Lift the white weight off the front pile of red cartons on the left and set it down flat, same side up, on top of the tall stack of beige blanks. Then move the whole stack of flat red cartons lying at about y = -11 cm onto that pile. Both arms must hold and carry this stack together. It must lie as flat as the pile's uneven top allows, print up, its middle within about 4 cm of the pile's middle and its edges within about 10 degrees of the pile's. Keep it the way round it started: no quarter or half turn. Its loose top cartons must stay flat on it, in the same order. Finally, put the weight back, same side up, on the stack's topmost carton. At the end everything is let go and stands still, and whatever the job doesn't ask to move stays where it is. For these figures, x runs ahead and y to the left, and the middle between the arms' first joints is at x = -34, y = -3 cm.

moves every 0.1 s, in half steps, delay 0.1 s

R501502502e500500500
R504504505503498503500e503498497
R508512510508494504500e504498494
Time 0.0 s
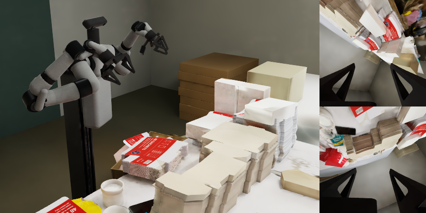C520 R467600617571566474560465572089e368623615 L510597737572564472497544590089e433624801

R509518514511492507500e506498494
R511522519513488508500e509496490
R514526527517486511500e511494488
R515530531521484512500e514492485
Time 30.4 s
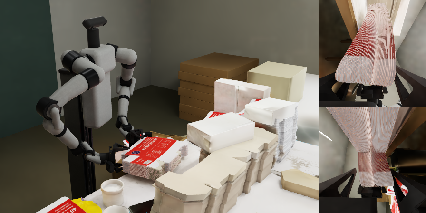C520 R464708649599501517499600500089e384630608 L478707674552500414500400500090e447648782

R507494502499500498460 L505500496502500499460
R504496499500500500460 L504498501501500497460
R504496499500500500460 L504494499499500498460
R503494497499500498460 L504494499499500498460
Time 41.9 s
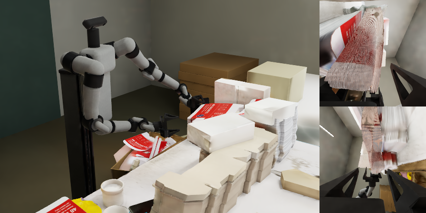C520 R526692714598492517508600504076e419664653 L565686755553498415491400497090e480628779

R487512415 L492504490
R481508422 L494504489
R478508425 L494504489
R470506428 L495504493
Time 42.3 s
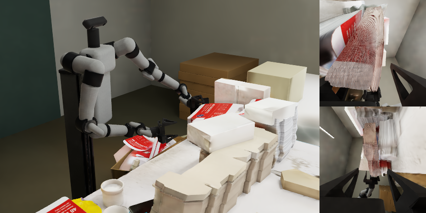C520 R522694698598492517507600504076e413661641 L565686755552498415491400497090e480628779

R461504431 L496504495
R456504437
R453504438498500501505
R449504440500500500505
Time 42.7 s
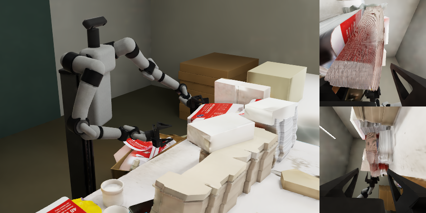C520 R515694688598491517508600503077e406658632 L564686755552498415491401497090e480628779

R446506438
R446508438
R447506440
R447504440
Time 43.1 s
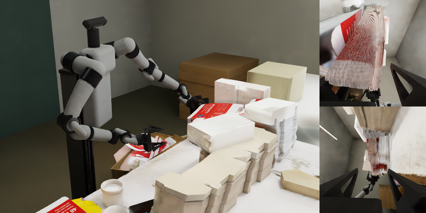C520 R505694677598491517509600503080e398651623 L564686755552498415491400497090e480628779

R447504440498500501507
R447504440498500501507
R451504445
R468502463
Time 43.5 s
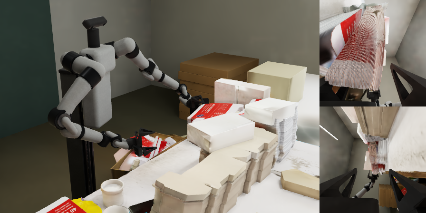C520 R494694666598491517509600503086e392644616 L564686755552498414491400497090e480628779

R477500470
R477496470
R476500468
R480502473
